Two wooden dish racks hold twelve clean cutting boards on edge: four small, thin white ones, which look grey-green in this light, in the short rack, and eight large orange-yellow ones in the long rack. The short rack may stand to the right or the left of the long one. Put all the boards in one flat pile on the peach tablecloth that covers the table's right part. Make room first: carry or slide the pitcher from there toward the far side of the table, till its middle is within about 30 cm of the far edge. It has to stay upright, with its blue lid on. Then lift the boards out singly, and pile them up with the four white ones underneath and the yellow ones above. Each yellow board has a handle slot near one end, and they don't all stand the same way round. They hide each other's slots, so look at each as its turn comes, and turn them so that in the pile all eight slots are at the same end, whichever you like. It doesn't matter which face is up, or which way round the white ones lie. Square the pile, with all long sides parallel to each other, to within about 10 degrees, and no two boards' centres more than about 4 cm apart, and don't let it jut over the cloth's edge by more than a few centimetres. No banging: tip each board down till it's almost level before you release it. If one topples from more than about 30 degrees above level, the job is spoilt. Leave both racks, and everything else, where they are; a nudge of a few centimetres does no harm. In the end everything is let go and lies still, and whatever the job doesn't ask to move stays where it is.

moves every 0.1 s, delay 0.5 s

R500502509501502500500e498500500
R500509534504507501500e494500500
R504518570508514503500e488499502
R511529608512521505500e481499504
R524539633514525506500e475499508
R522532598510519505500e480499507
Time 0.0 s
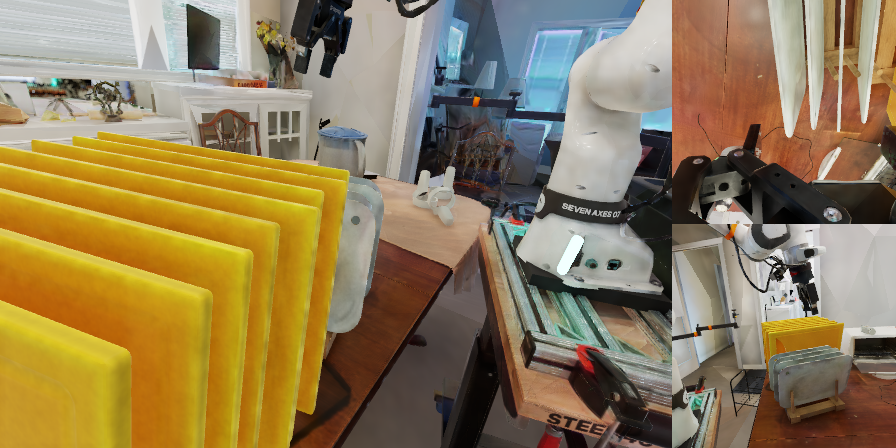C525 R488507404478597506459496409088e616413380

R533535598510520505500e480500511
R545536599510521507500e480500515
R561541605510522508500e480501520
R573546598507521509500e482502525
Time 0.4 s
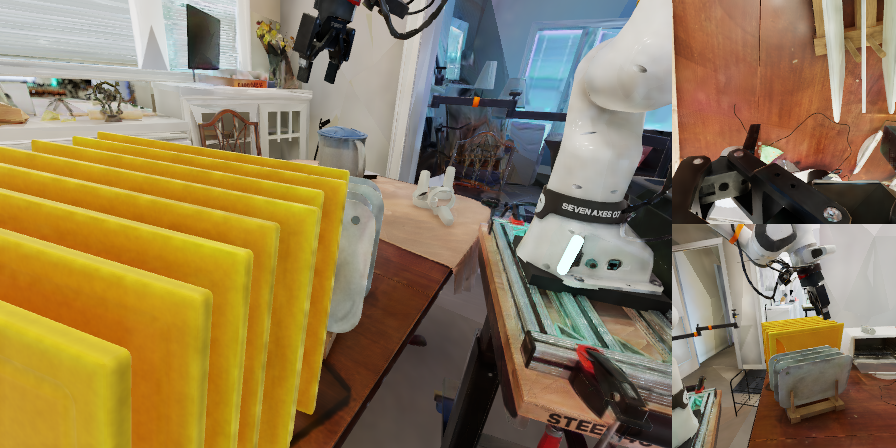C525 R491513430476595520444504417088e613413381

R575546577504519510500e485502527
R566541553501516510500e490502526
R552532531499512509500e494502521
R534520515499508508500e497502514
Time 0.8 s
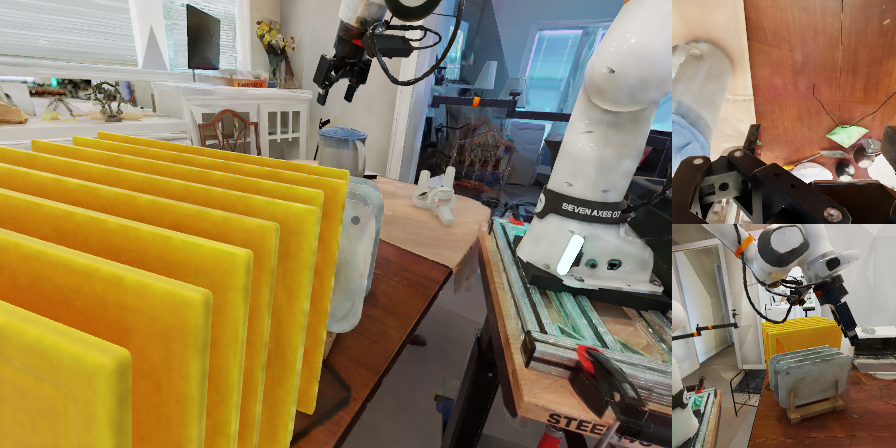C525 R501522458477591534430508429088e607413385

R516509505499504505500e499501506
R506502500500502503500
R500499497
R499498497
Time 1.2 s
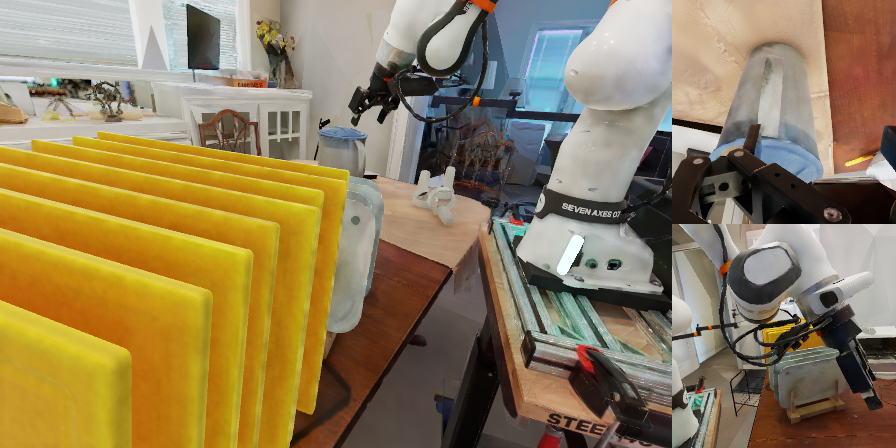C525 R526537484477587543416504446088e602413392

R500498498
R501498498
R501499499
R502499499
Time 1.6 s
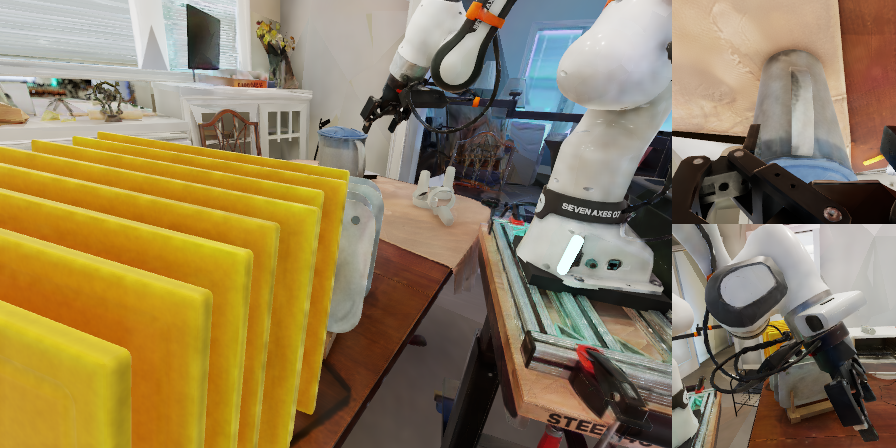C525 R530540486475587543414501448088e602414395

R501499499
R501498499
R500498499
R500498499
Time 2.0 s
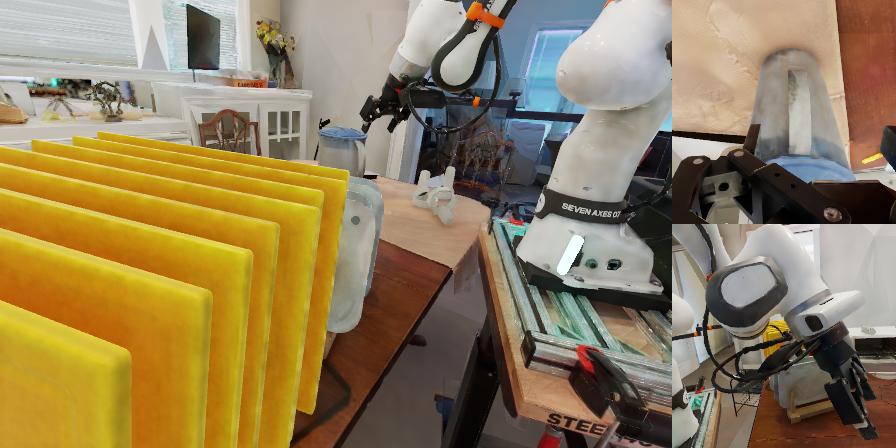C525 R530540486475587543414500449088e602414395

R500498499
hold
hold
hold
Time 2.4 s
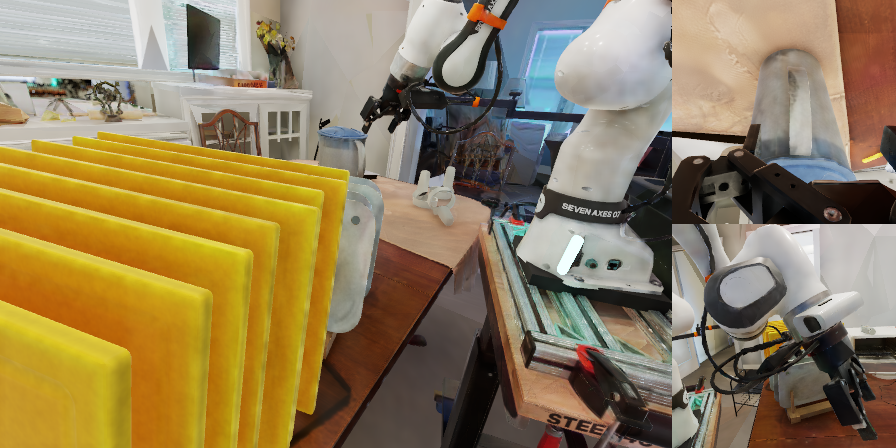C525 R530540486474587543414500449088e602414395

hold
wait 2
R499514506499501500478
R498523509499501500478
R498527513499501500480
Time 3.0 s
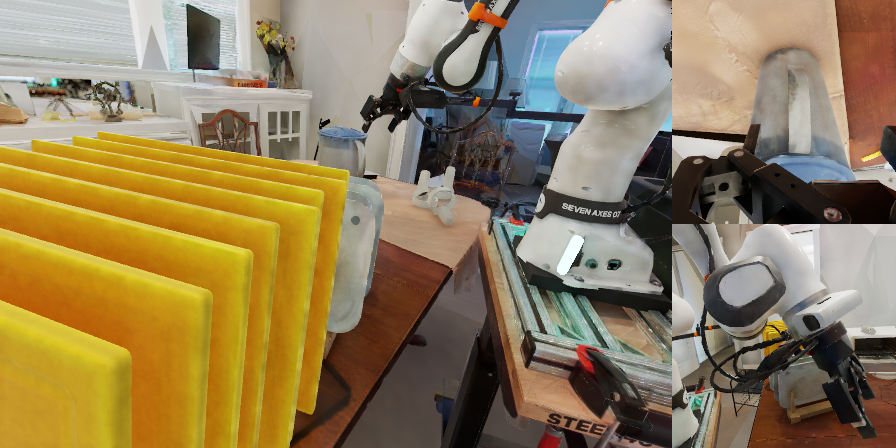C525 R530539485474586543414500449088e602414395

R494529517499501501491
R488536522498501502500
R484543525498501503500
R484549528498501502500
R484552531498501501500
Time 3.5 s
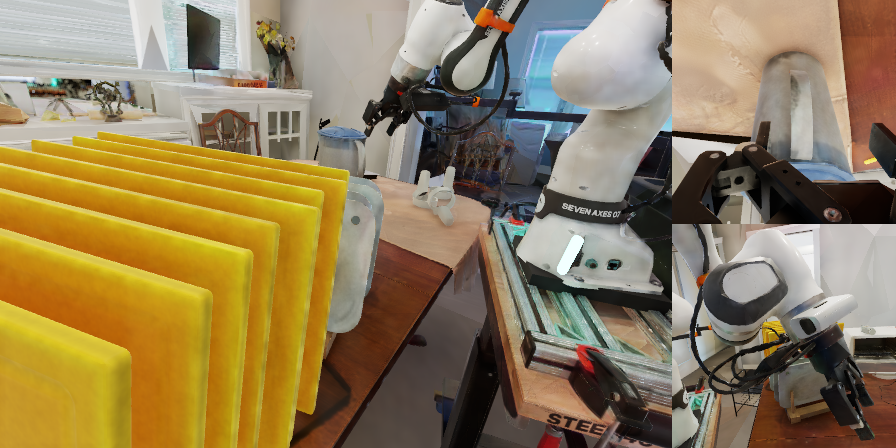C525 R532542485476586544414502450066e601414398

R484549531
R483544527
R484537522
R487528517
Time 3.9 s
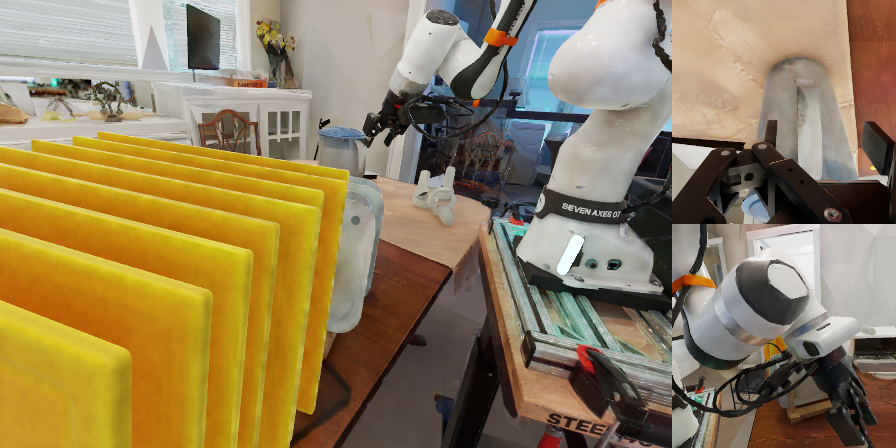C525 R531551488475586545413501450066e598418409

R489523515
R491520513
R492519512
R493519511
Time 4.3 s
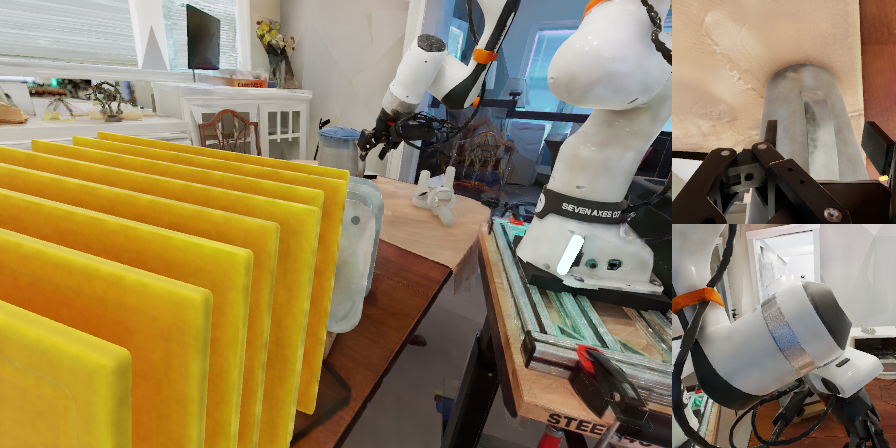C525 R529561493476587544413501451066e594423421

R494519511
R494519510
R495518509
R495517509
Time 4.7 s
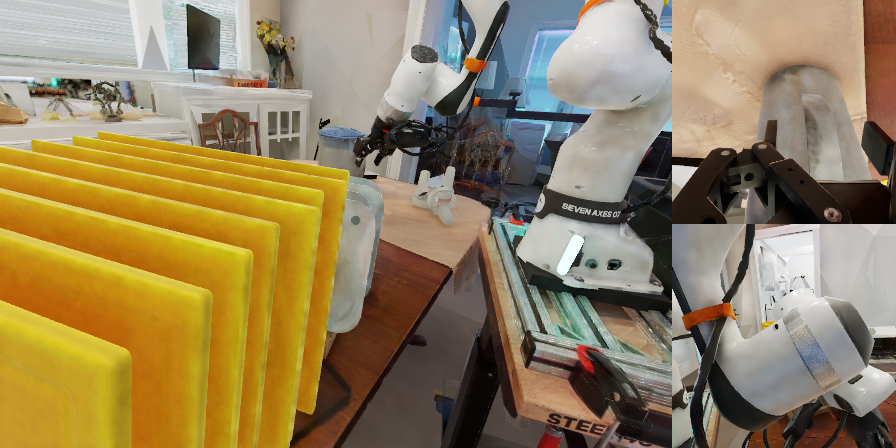C525 R527565496475587544413500451066e593426427

R495515507499500500460
R496513507499500500460
R496511505500500500460
R497510505500500500460
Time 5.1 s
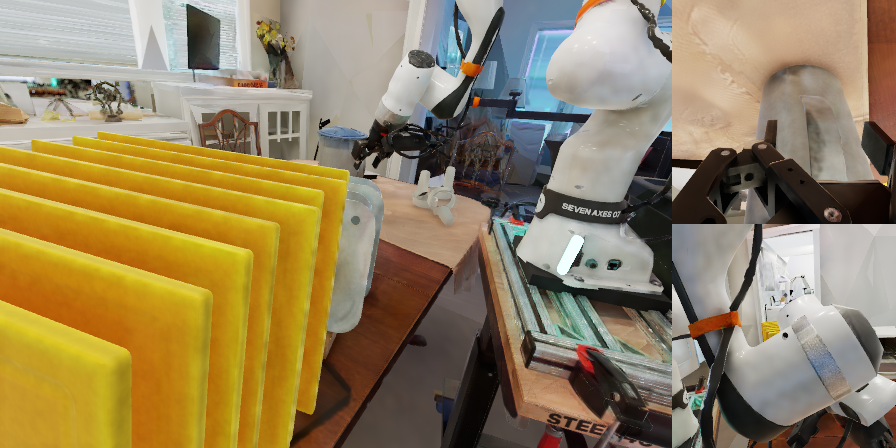C525 R526568498475587544413500451066e592428430

R497510504500500500460
R498510504500500500467
R498510504500500499474
R499510503499500499474
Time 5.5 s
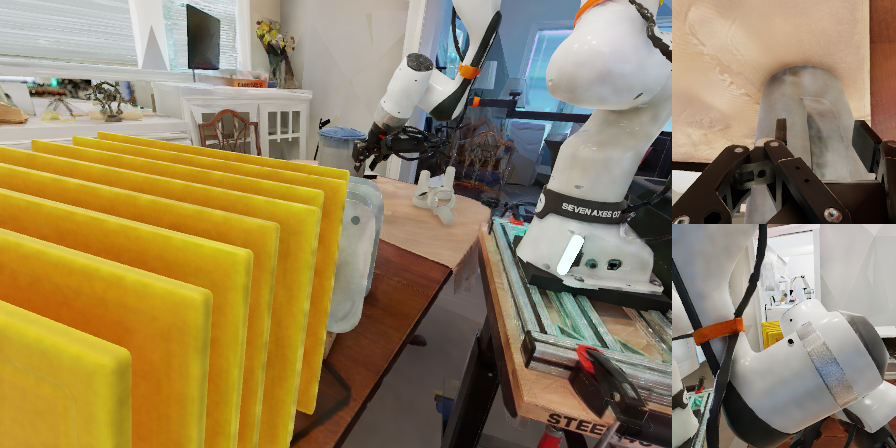C525 R525569499475587543413500451043e592430431

R499510503499500499474
R499510502
R500510500
R501510499
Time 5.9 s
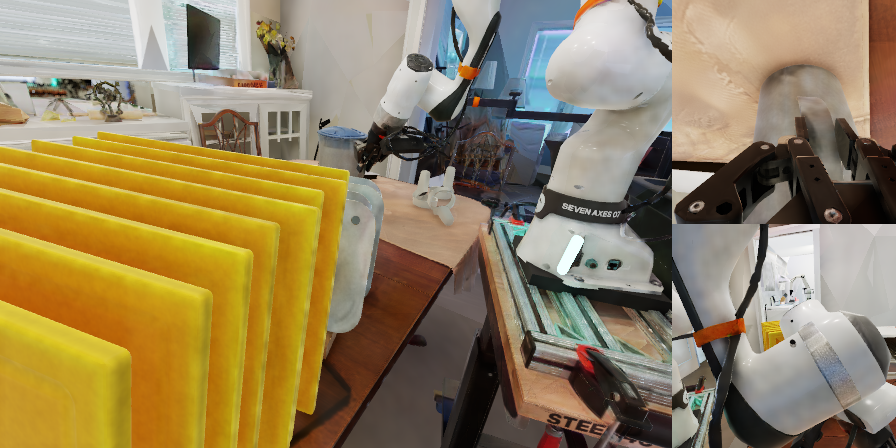C525 R525569499475586544413499451026e592430432

R501510498
R501510498
R501510498
R501510498
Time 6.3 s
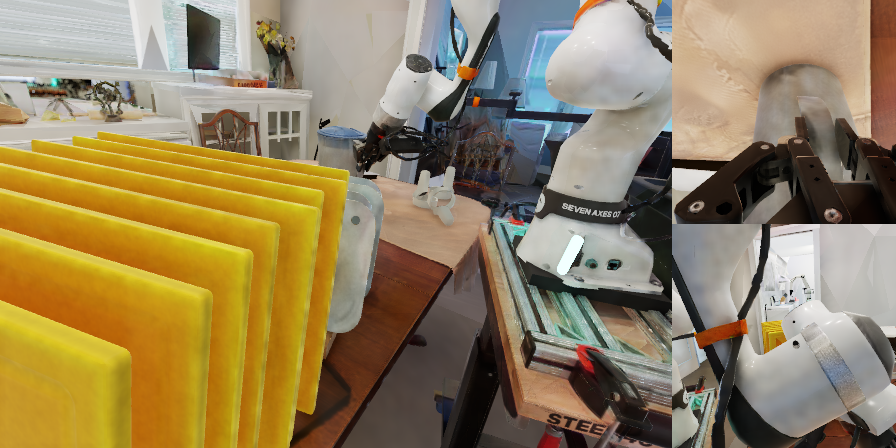C525 R524569500474586544413499451026e592430432

R501510498
R501510498
R501510498
R501510498
R501510498
R502510498
R502510498
R502510498
R501510498
R502510498
R502506498
R502502498
R498499500
R496497503
R488497509
R481497515500497499490
R471497523500495499490
R464497528500494500490
R465497525500494500490
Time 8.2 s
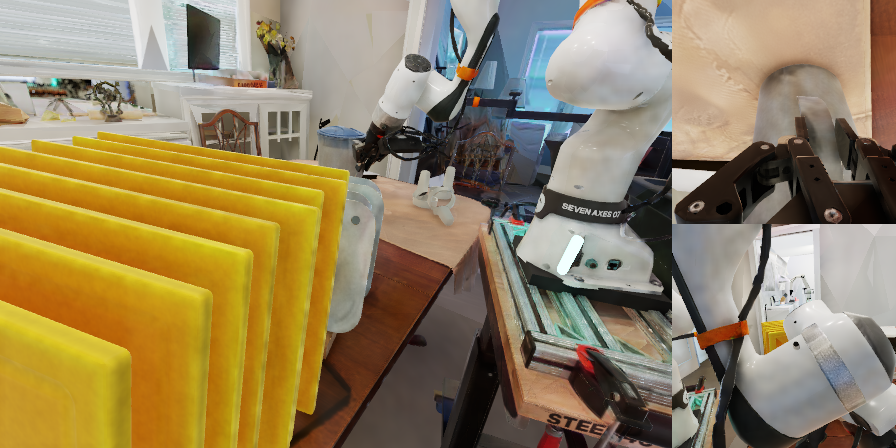C525 R524569501475586544413499452026e591431433

R463498526500494501490
R462497528500494501490
R466497526500494501490
R464498528500494500490
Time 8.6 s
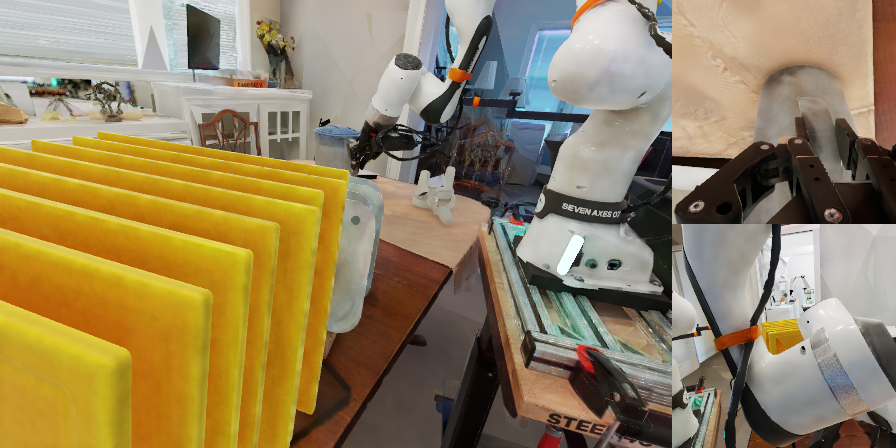C525 R518569506476587544412500452027e589433435

R462498530500494500490
R466497528501495500490
R465498530501495500490
R500500500500500500490
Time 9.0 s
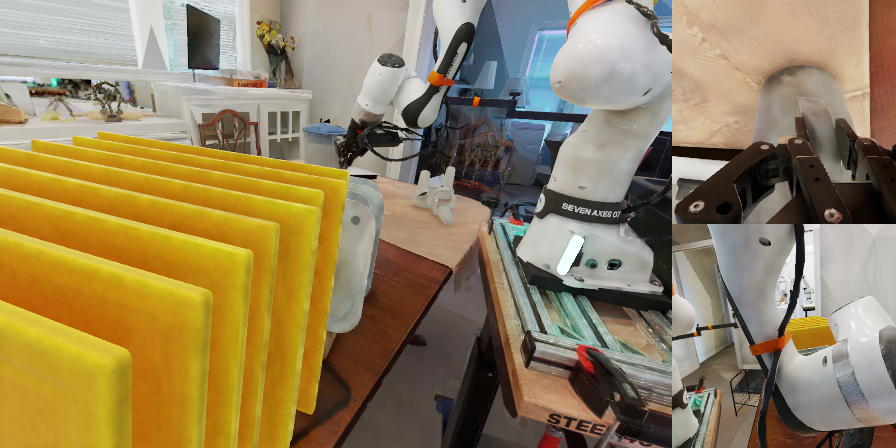C525 R509569514475587542414500449026e585438438

R500500500
R506500495
R506500495
R506503494502500500490
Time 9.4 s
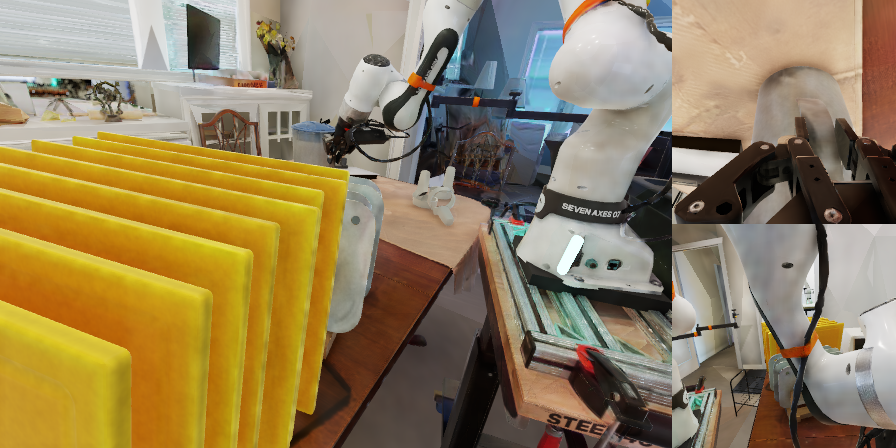C525 R501569520473587542415499447026e584442442

R507506494504500501490
R504506497504500501490
R499506501
R492505508
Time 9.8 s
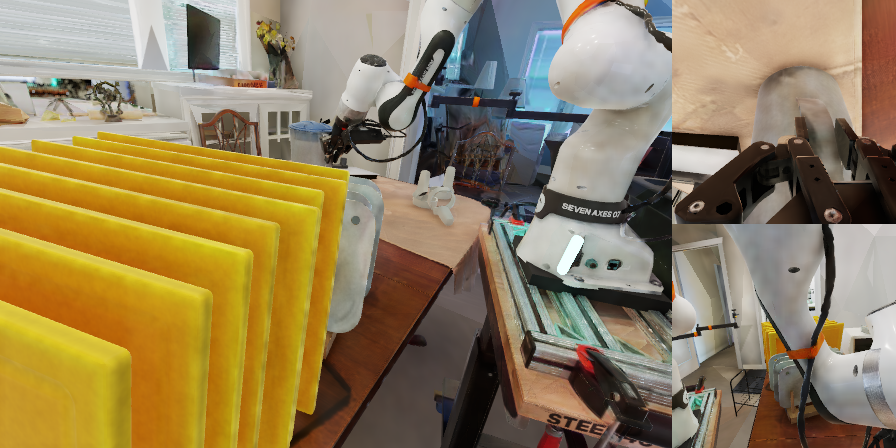C525 R499570521473587542415499447026e584443443

R486505513
R477505519
R470506523501498499490
R464507526501497499490
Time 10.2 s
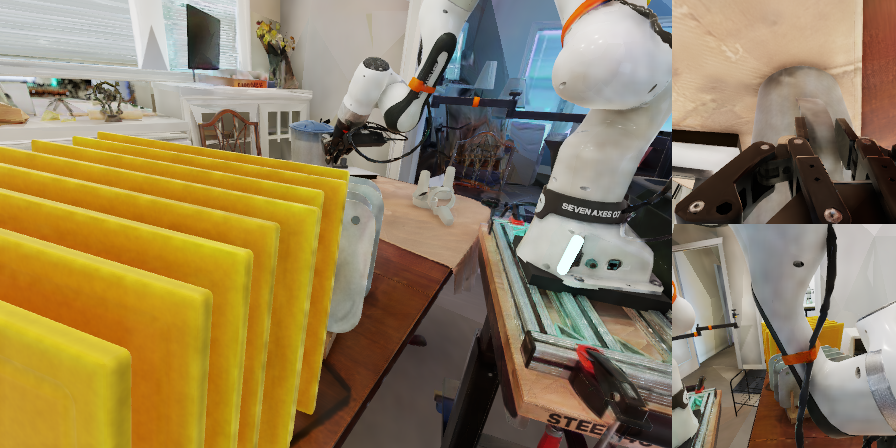C525 R500570520472585544415499447026e581443442

R500500500500500500490
R500500500
R511500492
R511500492
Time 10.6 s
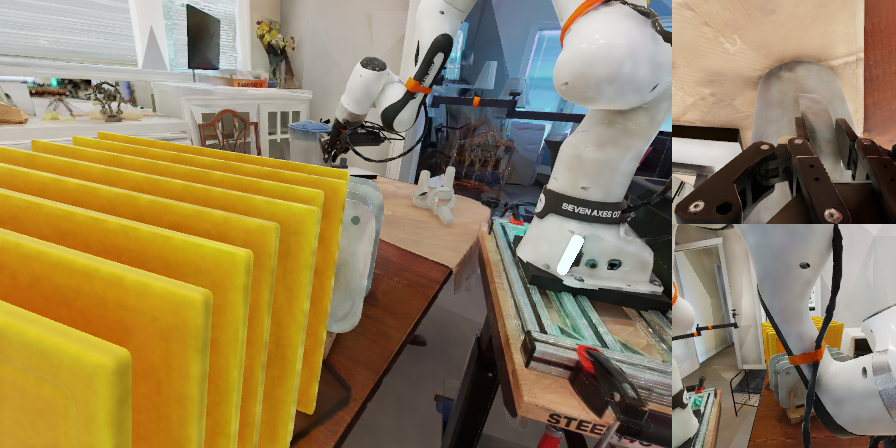C525 R497570522472585545414499448026e580444442

R510500492
R509499492
R509499493
R508499493
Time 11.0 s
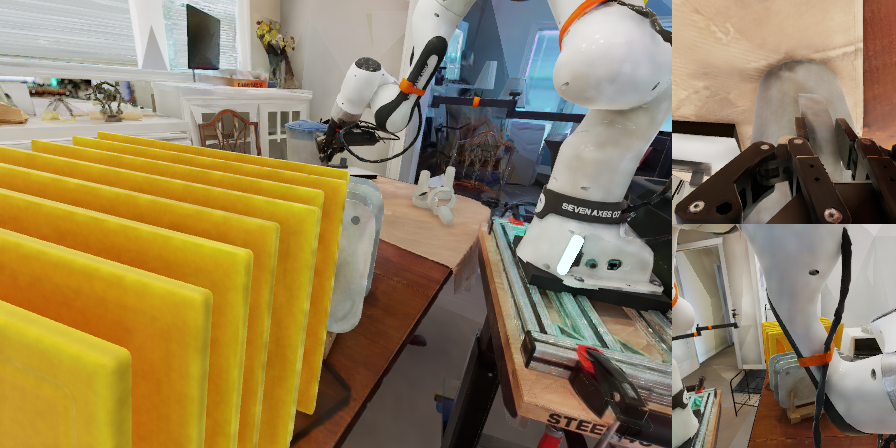C525 R495570525471584546414499449026e579446443

R507498494
R506497497
R503496499
R501495501
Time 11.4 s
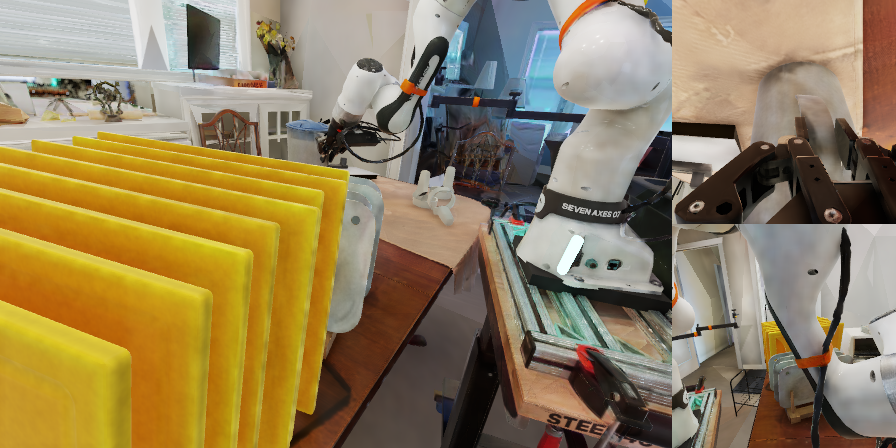C525 R495570524471584545414498449026e579446443

R499495502
R497495502
R496495502
R496495502
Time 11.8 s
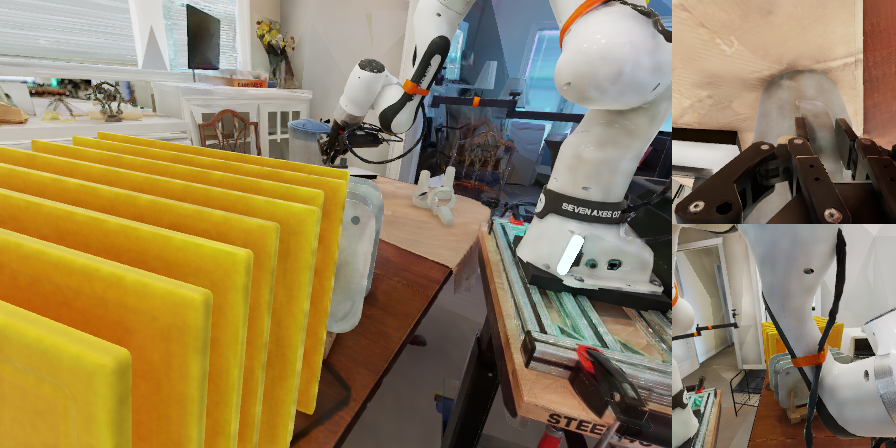C525 R497571522472585545414499449026e579445442

R496495502
R496496502
R496496501
R496498501
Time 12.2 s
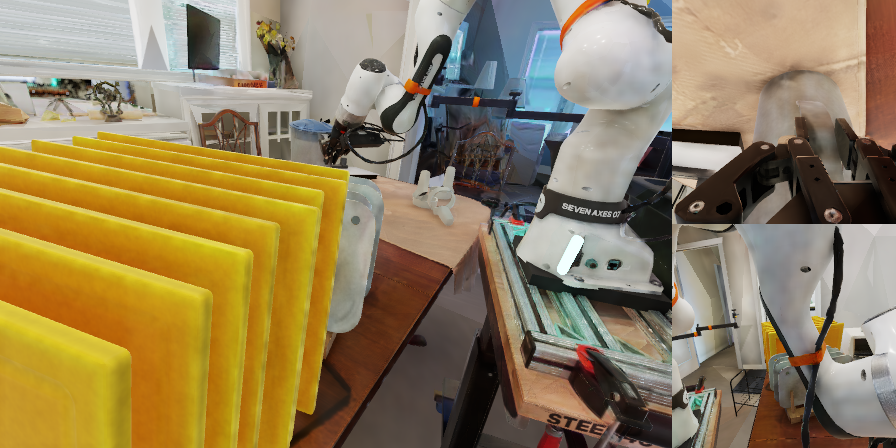C525 R498571522472585545414499449026e579444442

R497499501
R498500501
R498501501
R498501501
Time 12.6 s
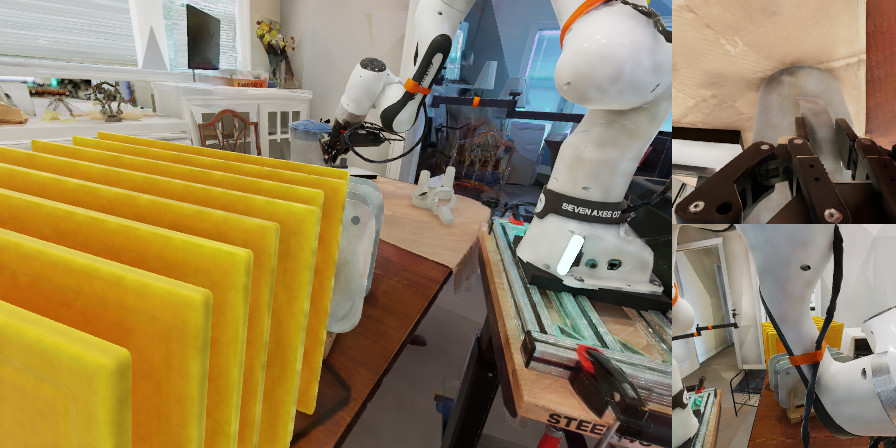C525 R498570522472585545414499449026e579444441

R490502497500508500490
R482503493501516499490
R475504490501522499490
R473506489501524498490
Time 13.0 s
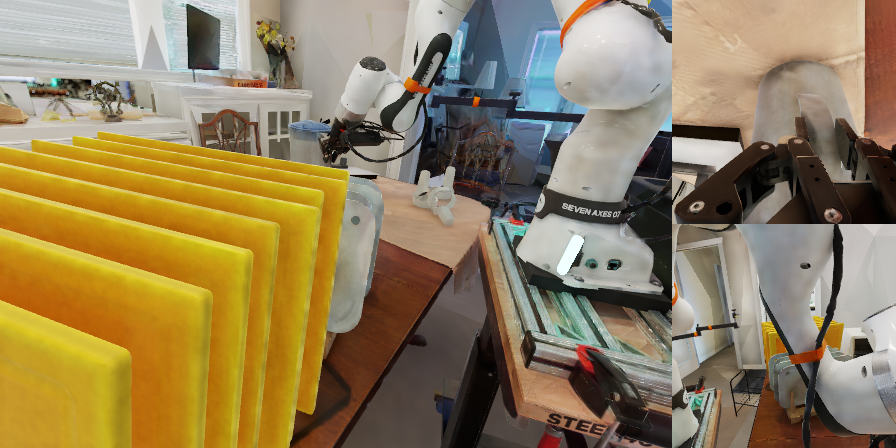C525 R498569522472585545414499449026e578444441

R473506491500525499490
R475506495500525499490
R476507499499525499490
R475509502499525499490
R474510504499526499490
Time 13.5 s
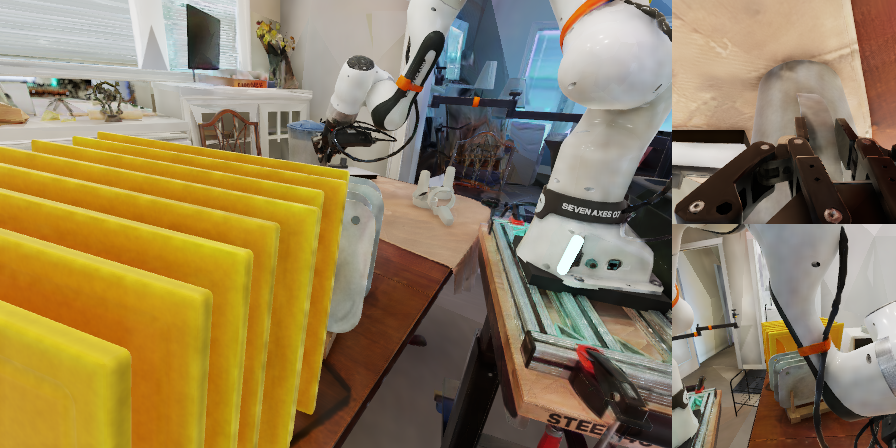C525 R491569519480584550407499464026e574444438

R473512505498526499490
R475513513499516499490
R478514520499506499490
R481515527499500499490
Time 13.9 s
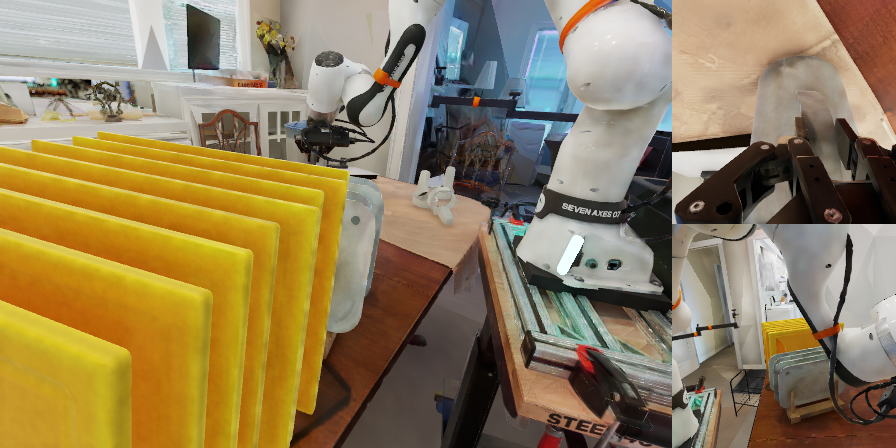C525 R483568517492584554401499487026e567446434

R483516530499497498490
R483516530498494497490
R482516529498493497490
R480516528498492497490
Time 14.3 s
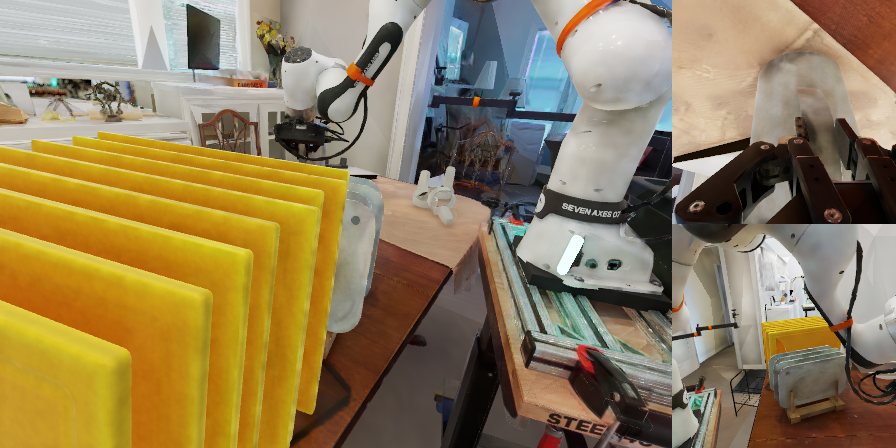C525 R474567518501583556400499504026e561451434

R479516527498492498490
R477517526498491498490
R477517526497491498490
R476518526497491499490
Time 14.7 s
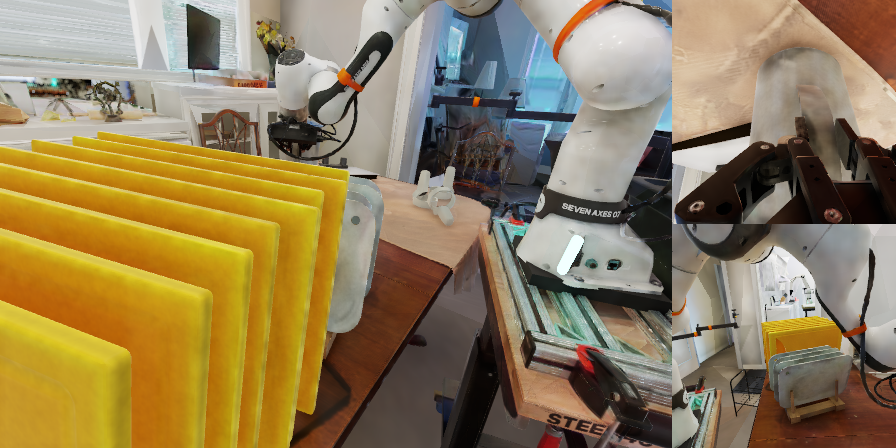C525 R469567526499581558400498500026e558458436

R476518526497491499490
R476518526498491499490
R475518525498491499490
R481520521497493499490
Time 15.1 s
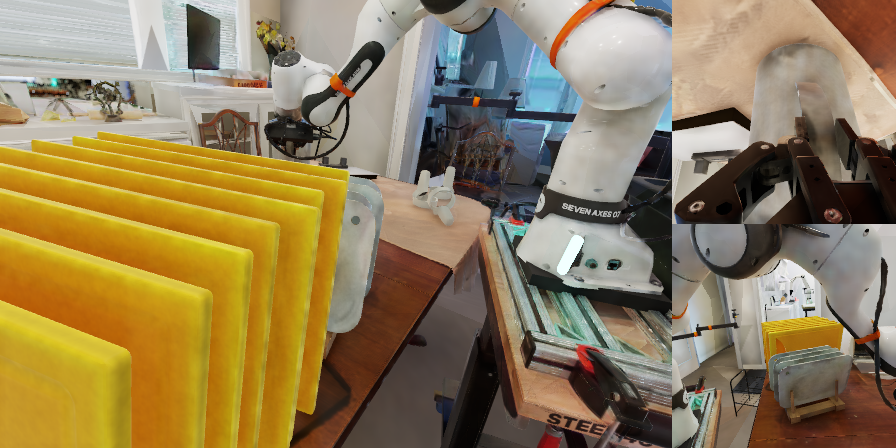C525 R463567532496580559400499494026e556464439

R487521516497495499490
R495521511497497499540
R500520507496498498540
R503518504496499498540
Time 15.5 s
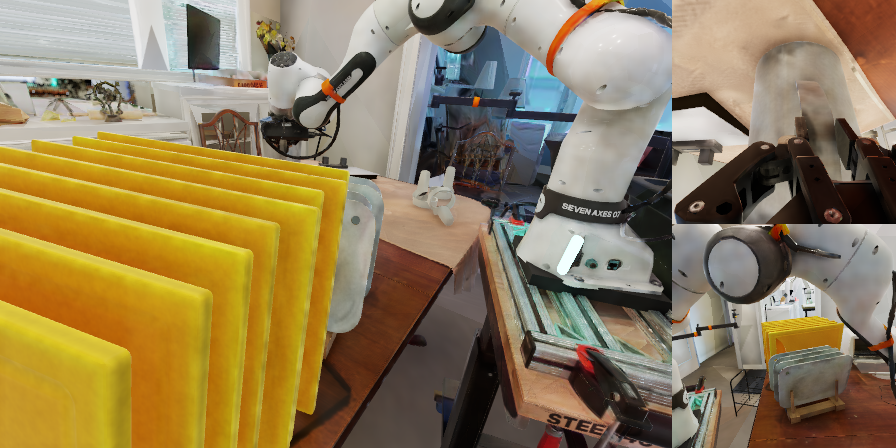C525 R455566540490579560401500484026e554474441

R504518502496499498531
R506519500496500497521
R506519499495500497512
R505517499496499497500
